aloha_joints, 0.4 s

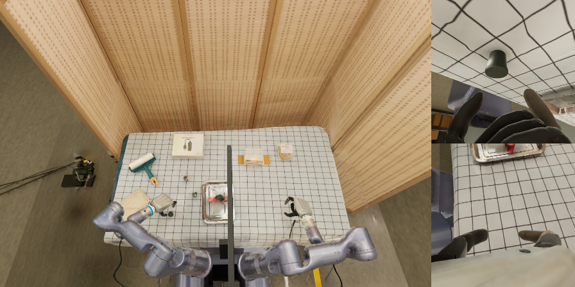R joints 9 -57 0 -112 -72 62 4, 281 -323 124, 11 67 -74, 99 -16 0, 41, tips -3 93 121, -16 127 141, -25 79 102, -36 78 79, -53 79 71. L joints -41 -67 27 -81 98 70 -1, 273 303 66, -38 -49 -79, 79 -62 0, 45, tips 36 89 120, 61 126 135, 54 76 86, 61 79 67, 72 81 52. Camera -83 13 1416, 50 3 -86, 3 -100 -2
[-0.715, -1.165, 0.479, -1.408, 1.713, 1.226, -0.015, 0.44, 0.036, 0.089, 0.120, 0.061, 0.126, 0.135, 0.054, 0.076, 0.086, 0.061, 0.079, 0.067, 0.072, 0.081, 0.052, 0.162, -0.996, 0.006, -1.953, -1.264, 1.076, 0.073, 0.40, -0.003, 0.093, 0.121, -0.016, 0.127, 0.141, -0.025, 0.079, 0.102, -0.036, 0.078, 0.079, -0.053, 0.079, 0.071]

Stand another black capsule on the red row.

[-0.692, -1.193, 0.483, -1.374, 1.718, 1.238, -0.042, 0.48, 0.036, 0.090, 0.119, 0.061, 0.125, 0.135, 0.054, 0.076, 0.086, 0.061, 0.079, 0.067, 0.072, 0.081, 0.052, 0.149, -0.981, 0.001, -1.947, -1.246, 1.083, 0.067, 0.46, -0.003, 0.093, 0.120, -0.016, 0.126, 0.141, -0.025, 0.079, 0.102, -0.036, 0.078, 0.079, -0.053, 0.079, 0.071]
